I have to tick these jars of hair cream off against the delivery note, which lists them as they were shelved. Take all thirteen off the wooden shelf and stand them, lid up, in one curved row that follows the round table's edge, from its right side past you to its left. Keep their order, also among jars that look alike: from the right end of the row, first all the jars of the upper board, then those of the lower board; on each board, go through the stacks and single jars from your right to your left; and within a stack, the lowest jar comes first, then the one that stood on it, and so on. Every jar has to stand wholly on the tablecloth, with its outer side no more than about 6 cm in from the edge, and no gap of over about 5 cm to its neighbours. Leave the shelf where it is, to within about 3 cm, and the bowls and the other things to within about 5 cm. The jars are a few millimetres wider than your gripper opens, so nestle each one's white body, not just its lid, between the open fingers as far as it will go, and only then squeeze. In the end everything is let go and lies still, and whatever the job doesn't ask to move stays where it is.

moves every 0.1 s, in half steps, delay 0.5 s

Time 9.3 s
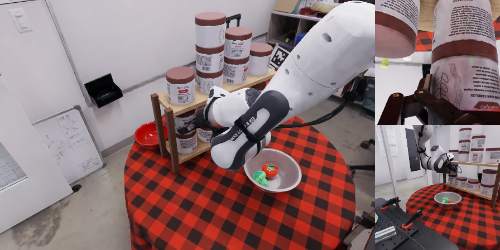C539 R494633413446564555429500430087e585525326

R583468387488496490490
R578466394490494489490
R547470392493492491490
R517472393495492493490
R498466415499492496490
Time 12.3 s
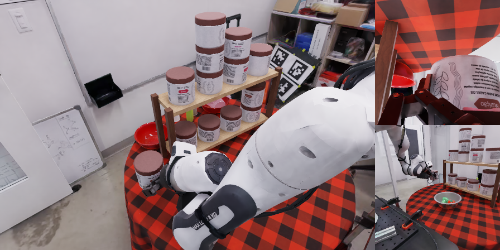C539 R466655368446569548434500425087e565543295

R464510519509500509490
R466500517508500511490
R467492513508500511490
R471486512507500509490
R474478514507502509490
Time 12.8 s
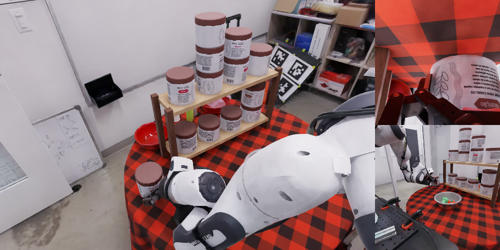C539 R464671370446569549433500426087e563559295

R477484511507502509490
R481490511505502507490
R483494508505502507490
R487498506505502505490
R489498506505502505490
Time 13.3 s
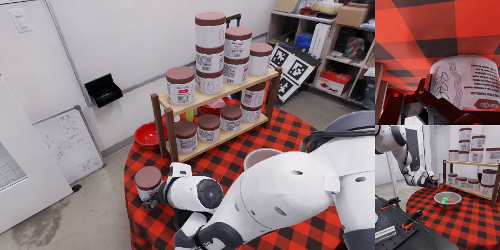C539 R462676371445568549434500425087e563567296

R492498503
R494498501
R496498501
R496498499
R496498499
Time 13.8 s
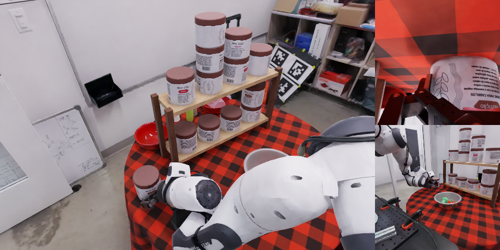C539 R460676372444566550434500425087e563570296

hold
hold
hold
hold
hold
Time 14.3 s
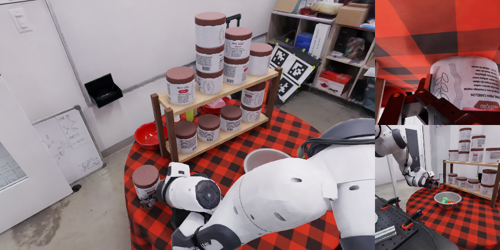C539 R459676373444565550433500426087e563571296

hold
hold
hold
R499498496500498500514
hold
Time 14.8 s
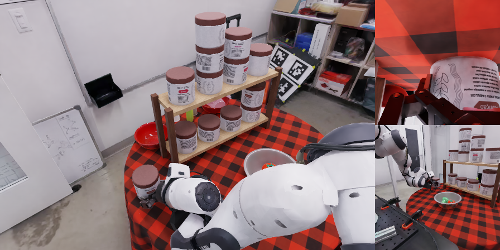C539 R459676373444564552433500426087e563572295

R499498496
hold
R502496500
R502496502
R515488492
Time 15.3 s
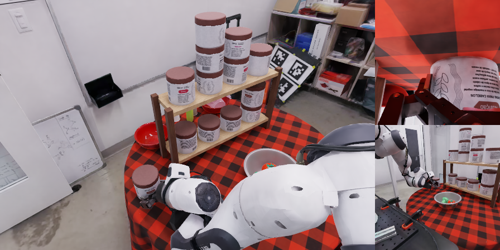C539 R459676373443564551433500426088e563572295

R528478482
R537448475500500498500
R543418474499504494500
R547380473497506492500
R551352473497506492500
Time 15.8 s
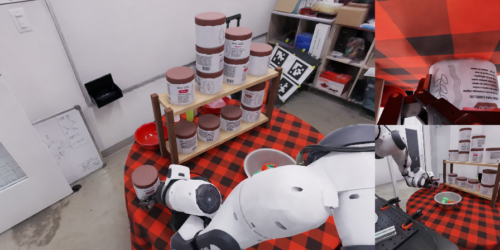C539 R459676372443564551433499426088e563571294

R563350477495508491500
R580360483492508489500
R601396502492508487500
R618428520490506485500
R626452533490504485500
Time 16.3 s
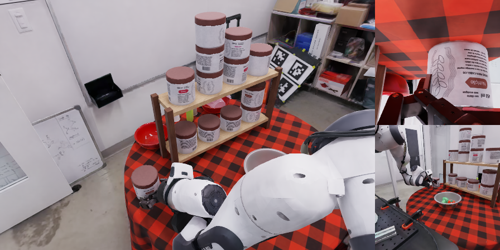C539 R460663368441561553433499426088e563560293

R601470526490502489500e537408533
R598476533491502491500e540420541
R598480535491502491500
R605480542489504493500
R587482532489504495500
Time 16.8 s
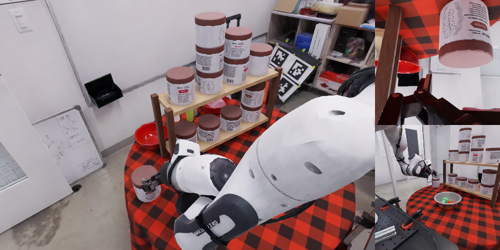C539 R470644370444563554431500428088e566537293

R590480534489506495500
R590478534489506495500
R596478537487504494500
R583482527489504495500
R587482532487504496500
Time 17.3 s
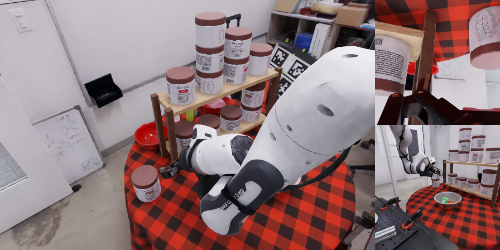C539 R484642378447567552432502427088e571527301

R590482534487504496500
R594482537487504496500
R581484529489506495500
R567492533489506495500
R551500529489504495500
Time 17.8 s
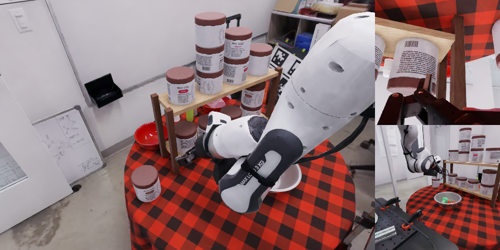C539 R495640387449570551431503427088e578521310

R540506529487504496500
R535506521489504495500
R521508521490506497500
R506508517492506497500
R498512512492506497500
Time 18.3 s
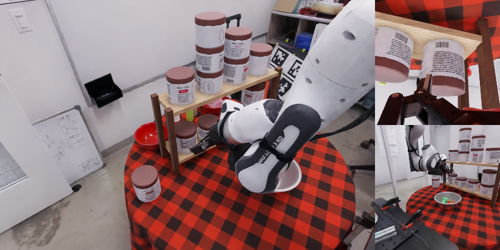C539 R505638395450571549432502427088e585517318

R496514515492504497500
R496520517492504497500
R499522518492506497500
R499524522494506499500
R501524520494506499500
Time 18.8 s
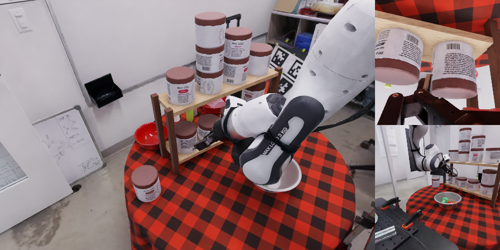C539 R507638399450572548432502427088e587517322

R504522516494506499500
R506518511494506499500
R507516509493506497500
R509514509493506497500
R511512507492506497500
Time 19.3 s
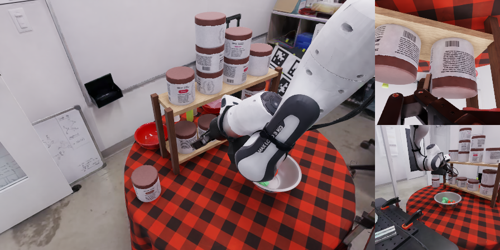C539 R505639401450573548432502427088e587518322

R511510507494504499500
R509506507
R507504505
hold
hold
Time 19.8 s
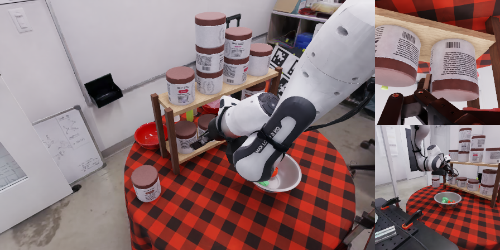C539 R505640401451574547431501428088e586520323

R495500497
R495500497
R497500496
hold
hold
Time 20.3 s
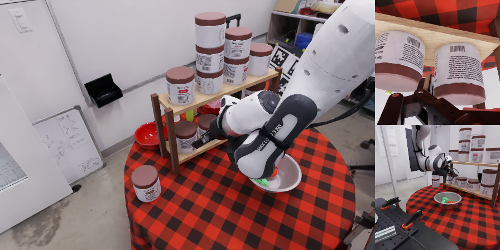C539 R506641403452575547430500428088e587520324

hold
hold
R493510507
R486520514502500502500
R474538528505500503500
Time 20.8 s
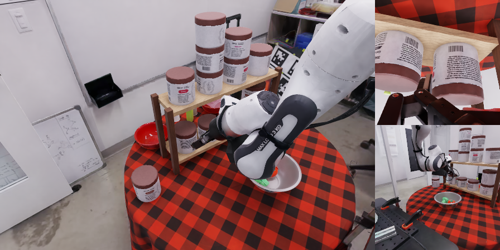C539 R506641402452575546430500428088e586521324

R465548535507502505500
R467544535507502505500
R467538539507502507500
R469526541507502507500
R471516540507502507500
R475510538507502507500
R478504531505502505500
R480502527505502503500
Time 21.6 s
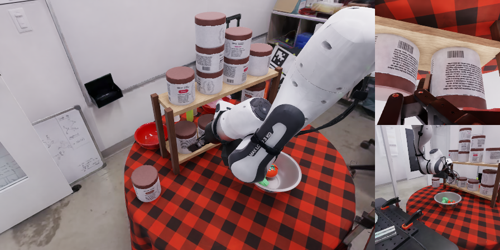C539 R501649406451574547431500428088e584528326

R481500525
R483500525
R485500524
R489500522
R494500517
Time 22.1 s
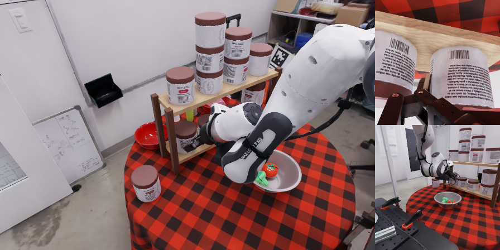C539 R497651410450572548431500428088e582534328

R496500513
R497500508
R499500508
R499500506
R499500506
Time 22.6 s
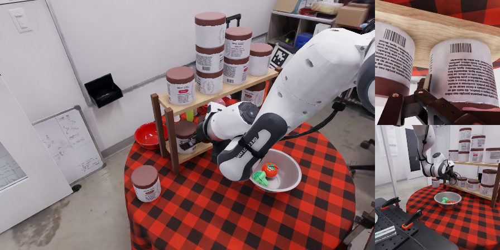C539 R494651412450571549431500428088e581536329

R501500504
hold
hold
hold
hold
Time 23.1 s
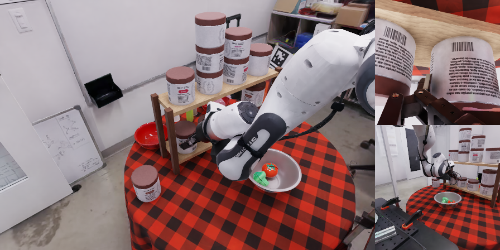C539 R494651413449571549431500428088e581537329

hold
R500500500500500500460
R500500500500500500460
R500500500500500500460
R500500502500500500460
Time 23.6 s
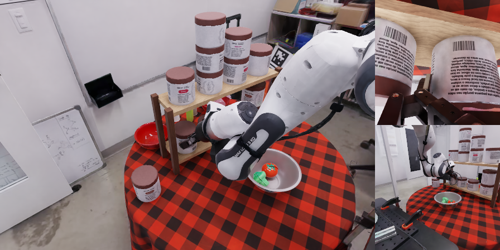C539 R494651414450571549430500429088e581537329

R503484495500500500460
R509468491
R526456468498498498490
R543446447497496496490
R548442441
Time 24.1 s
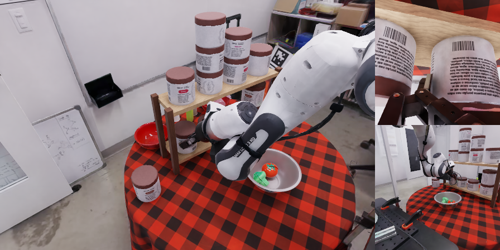C539 R494651414450571550430500429087e581536329

R556432427497496496490
R559424419500494498490
R565418414500494498490
R555424430500494500490
R548424423500494500490
R538424414502494502490
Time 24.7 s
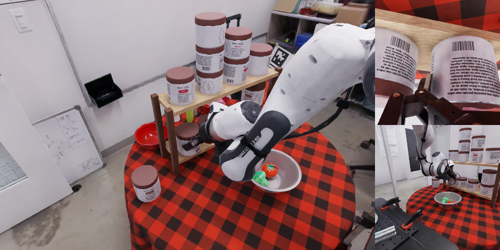C539 R499650408452574548430500429087e582531327

R533424404502492502490
R510430398502494502490
R487436397505494503490
R470438399505496503490
R473444425507496505490
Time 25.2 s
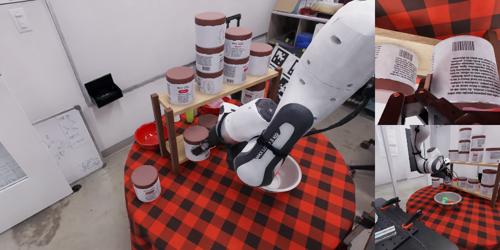C539 R507645397453576545431500428087e585520321

R466450432507496505490
R463454439507496505490
R455456436507498507490
R460458449507498505490
R454462444507496505490
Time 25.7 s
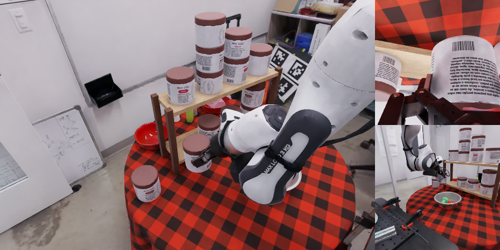C539 R504642379453577543432500427087e583514311

R449466443507496505490
R441468440507498507490
R449470455507498505490
R441476452509496507490
R437480452509496507490
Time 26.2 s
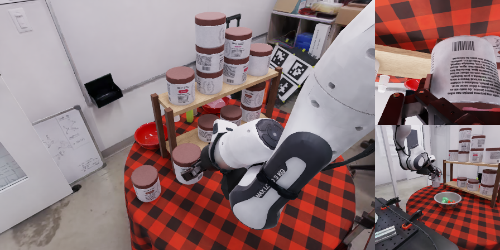C539 R497640367452576544432500427087e579514300

R432484449509498507490
R431508455509498507490
R432530463509498507490
R443536480509496507490
R456554502509498507490
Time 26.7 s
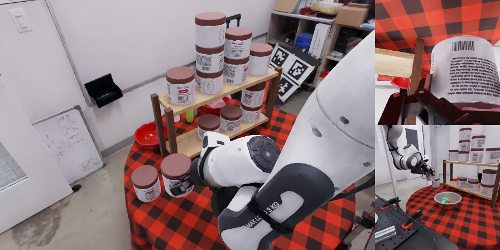C539 R489639355451575545432499427087e575516288

R462562519507500507490
R467556525505502509490
R467554527506502511490
R467544527506502511490e478570513
R469536523504502512490
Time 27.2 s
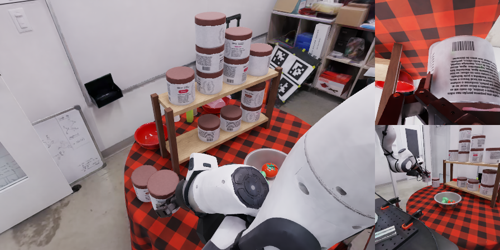C539 R480647345450574545433501425087e569525280

R471524520504500514490
R470514518504500514490
R472504518504500514490
R474500516502498512490
R476492514502498512490
